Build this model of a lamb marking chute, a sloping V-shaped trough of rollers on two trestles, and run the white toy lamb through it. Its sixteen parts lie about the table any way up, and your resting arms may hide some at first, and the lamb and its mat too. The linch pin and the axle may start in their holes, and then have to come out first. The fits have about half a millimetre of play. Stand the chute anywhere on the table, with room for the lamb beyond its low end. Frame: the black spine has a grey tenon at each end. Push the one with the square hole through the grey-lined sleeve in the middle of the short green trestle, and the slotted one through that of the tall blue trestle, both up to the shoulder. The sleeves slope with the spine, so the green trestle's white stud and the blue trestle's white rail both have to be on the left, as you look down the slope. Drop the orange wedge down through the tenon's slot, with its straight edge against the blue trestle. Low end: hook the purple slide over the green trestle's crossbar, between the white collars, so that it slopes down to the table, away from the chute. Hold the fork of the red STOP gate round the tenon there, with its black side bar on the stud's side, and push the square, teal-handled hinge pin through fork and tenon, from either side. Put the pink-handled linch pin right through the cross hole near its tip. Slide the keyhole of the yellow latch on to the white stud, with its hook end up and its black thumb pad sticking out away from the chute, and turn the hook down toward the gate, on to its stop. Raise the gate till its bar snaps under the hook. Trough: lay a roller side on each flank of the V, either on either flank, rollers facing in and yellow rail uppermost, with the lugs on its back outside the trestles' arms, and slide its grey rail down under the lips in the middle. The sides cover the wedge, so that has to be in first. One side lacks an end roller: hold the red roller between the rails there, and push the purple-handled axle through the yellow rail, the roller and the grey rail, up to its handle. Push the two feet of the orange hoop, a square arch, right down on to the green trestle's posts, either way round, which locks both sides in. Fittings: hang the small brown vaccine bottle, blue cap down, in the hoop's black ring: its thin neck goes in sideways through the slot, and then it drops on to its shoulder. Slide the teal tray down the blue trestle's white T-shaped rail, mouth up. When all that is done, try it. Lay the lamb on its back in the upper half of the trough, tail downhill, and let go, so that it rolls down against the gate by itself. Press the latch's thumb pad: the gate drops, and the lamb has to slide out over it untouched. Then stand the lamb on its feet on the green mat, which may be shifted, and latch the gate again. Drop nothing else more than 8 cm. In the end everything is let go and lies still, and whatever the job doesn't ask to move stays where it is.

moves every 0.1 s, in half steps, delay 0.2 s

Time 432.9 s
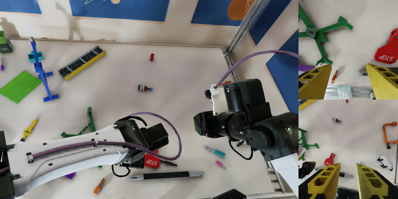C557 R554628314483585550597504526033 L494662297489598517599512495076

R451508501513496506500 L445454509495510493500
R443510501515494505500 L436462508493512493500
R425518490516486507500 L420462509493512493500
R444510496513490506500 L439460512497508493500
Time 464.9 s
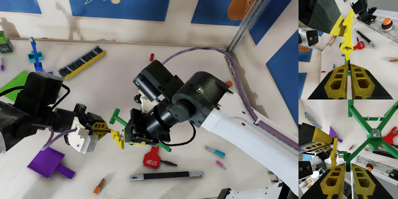C557 R503623295452587489587549504010 L489628305586551506470560426003

R494498499 L514508497502502500497
R494498499 L514506497
R494498499 L513506495
R494498499 L513506495
R494498499 L513506495
R494498499 L513506495
R494498499 L513506495
R494498499 L513506495
R494498499 L513506495
R494498499 L513506495
R494498499 L513506495
R494498499 L513506495
R494498499 L513506495
R494498499 L513506495
R494498499 L507504497
R493498497 L502502498
R494498499 L498500498500500500497
R494498499 L494498499
R493498497 L493494497
R495498497 L493494495502502500497
R497500496 L497494494
R499500494 L499496494
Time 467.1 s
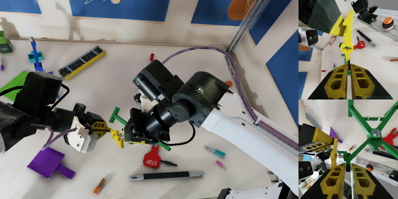C557 R503623296451587490587550505010 L488628306585552507470560426003

R499500494 L499496494
R499500494 L499496494
R499500494 L499496494
R501500496 L499496494
L499496496
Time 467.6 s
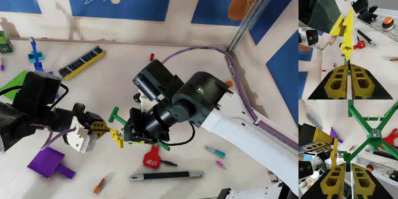C557 R502623295451586489586550505010 L488627306585552507470560426003

hold
hold
R504502501
R502502502
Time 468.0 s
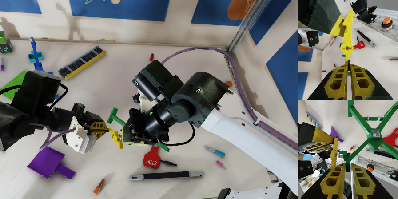C557 R502623295450586488586551505010 L488627305585552507469561427003

R504502501
R504504501
R502496508488512500491 L480496481494506501497
R500490512474522501491 L461492465489510504497
R499486525467530500491 L443476458488510502497
R501476536465534501491 L428476455487508509497
R506466533472532501491 L432498456482506514497
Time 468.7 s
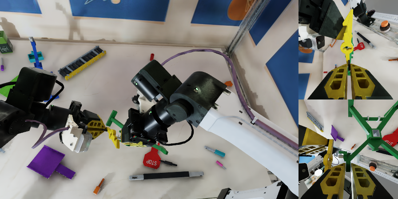C557 R500624296448584483586551493010 L484618304588547505470564429003

R512462528472530501491 L438500473484500513497
R517466523469528500491 L439500489486494513497
R517472523467528498491 L440496505490490512497
R520472531463532499491 L457512500488494512497
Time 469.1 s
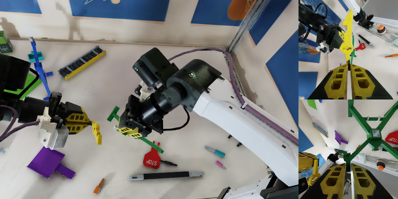C557 R498621302443580482582553478010 L476610304589546507471567431003

R519470535459534500491 L476536490482498514497
R518470541455538500491 L487556484476500515497
R517472544456538502491 L488558488476498515497
R518478539452538503491 L488556490476498515497
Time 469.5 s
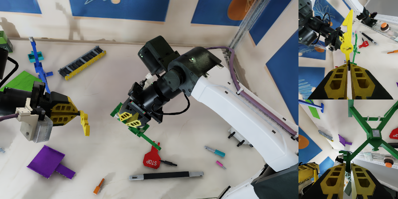C557 R498618310438576481576551459010 L472604305589545511473570434003

R518480539452538505491 L488556492478498514497
R514484540450538506491 L488552492480498514497
R512486542451538508491 L488542492486498511497
R509488545451536508491 L491530494490498510497
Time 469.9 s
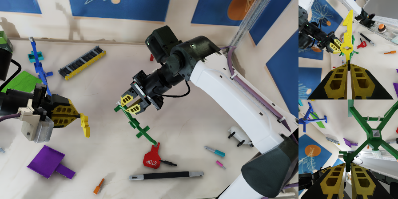C557 R498618320432570479563542435010 L472608304587548508470565430003

R508490549453536509491 L493518497493498505497
R507492548459534510491 L496508501
R508494543461530510491 L498504500
R509494535463526509491
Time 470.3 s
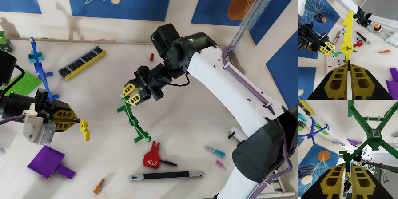C557 R498621328427565478552531420010 L471611304586551506469561427003

R508496531463524509491
R511502537459528510491
R512506542458530512491
R514504532463524509491
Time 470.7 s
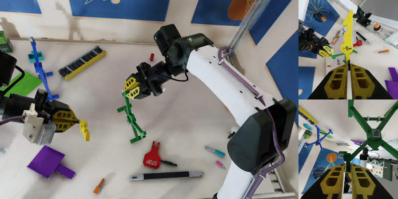C557 R498623334423560479541523412010 L471612304585552506469561427003

R515514526463520507491
R517518515463516507491
R519520515465516507491
R520516508468514504491
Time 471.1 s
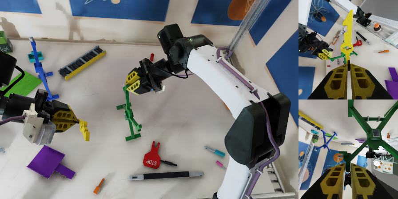C557 R498625340418555482532516406010 L471612304585552506469561427003

R517514503472510503491
R516512497474508503491
R515516495474506503491
R517520495474506501491
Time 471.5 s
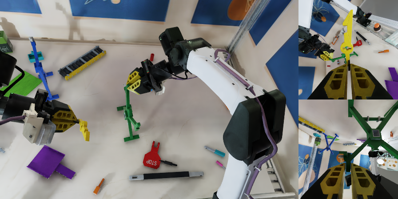C557 R499628343417553482528512405010 L471612304585552506469561427003

R519520494476506501491
R519518494476506501491
R519512492476506503491
R519510492478506500491
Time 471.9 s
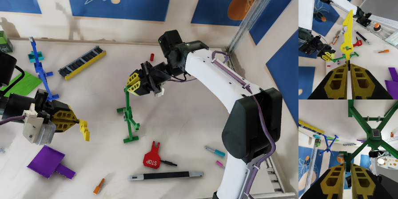C557 R499631343417552482527509404010 L471612304585552506469561427003

R517510493480506500491
R517508493481506498491
R519508492481504498491
R519506492481504498491
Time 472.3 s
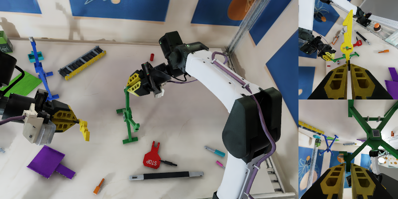C557 R499631343416551482526508404010 L471612304585552506469561427003

R517506491484504499491
R512504489485502499491
R508502486487502498491
R504500487489500498491
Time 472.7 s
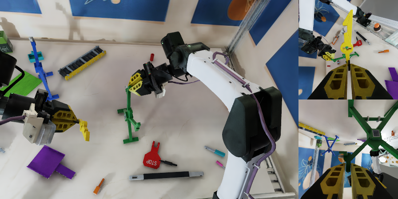C557 R501632344415550482524506403010 L471612304585552506469561427003

R502498489492500500491
R501496494
R499496496
R498496500
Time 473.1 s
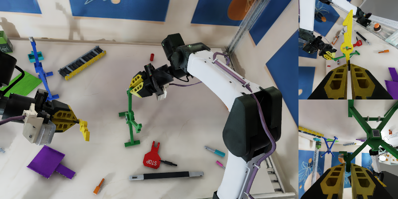C557 R501632342416550480524501403010 L471612304586551506469561427003

hold
hold
hold
R498502502
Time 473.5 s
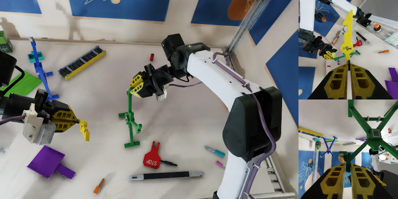C557 R501632342416550479524500403010 L471612304586551506469561427003

R498506502
R498510502
R498512500
R498512500
R498510502
R497504505
R497504507
R497504507
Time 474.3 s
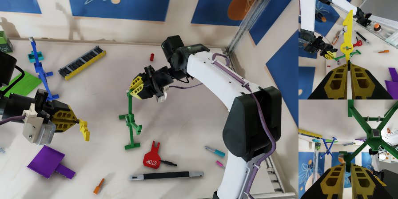C557 R501633341416550478524498403010 L471612304586551506469561427003

R497502507
R497502507
R497502505
hold
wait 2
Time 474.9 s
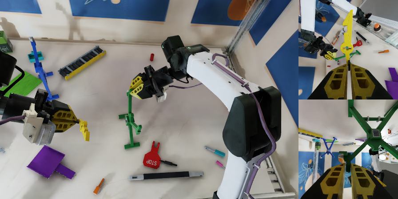C557 R501634342416550479524500403010 L471612304586551506469561427003

R500500500500500498517
R500500500500500498517
R500500502500500498514
R503504504
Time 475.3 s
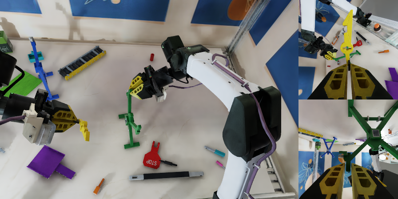C557 R501633342415549479524500403025 L471612304586551506469561427003

R503504504
R501504504
R501502504
R501502504
R503502504
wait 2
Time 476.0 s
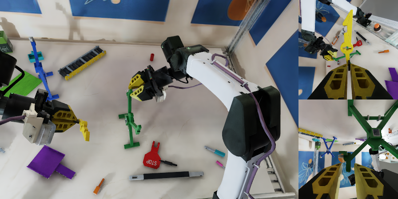C557 R501633342415549479524500403025 L471612304586551506469561427003

hold
hold
hold
hold
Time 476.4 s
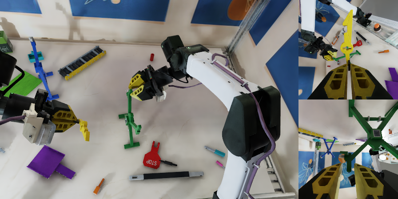C557 R501634342416550479524500403025 L471612304586551506469561427003

R522492490497496496508
R543486481495492495508
R553470482506486487505
R557462479516482479500
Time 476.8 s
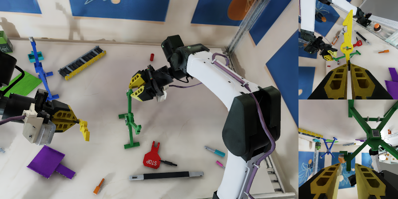C557 R503632342417551479525500403032 L471612304586551506469561427003

R534466475528478474500
R519474472535476473500
R513486471539478472500
R506484468546478473500
